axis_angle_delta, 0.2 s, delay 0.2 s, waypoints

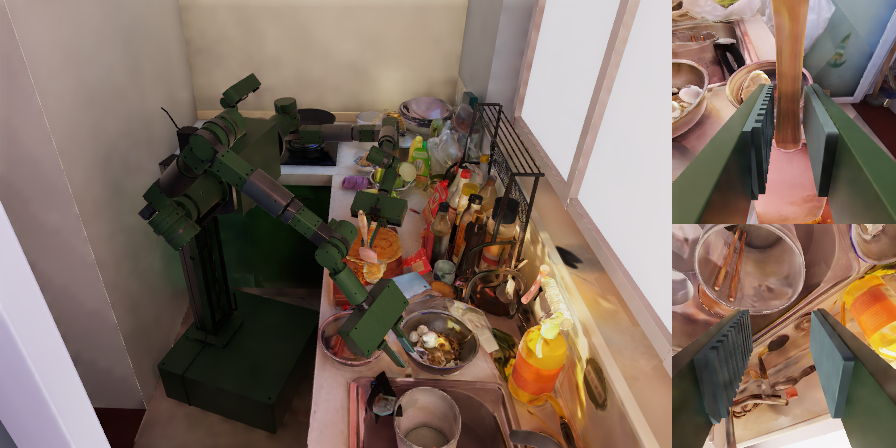R 674 -514 219, 59 4 -81, 30 92 26, 33. L 478 -135 208, -1 -90 -43, -100 1 1, 17. Camera 787 -1241 1052, -28 77 -56, 94 34 0

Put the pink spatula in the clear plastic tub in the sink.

right position: -4.1 3.4 3.5; rotation: -0.55 0.24 -0.80 1.9; gripper: 4.0
left position: 0.0 0.0 0.0; rotation: 0.87 -0.19 0.45 0.3; gripper: 0.0
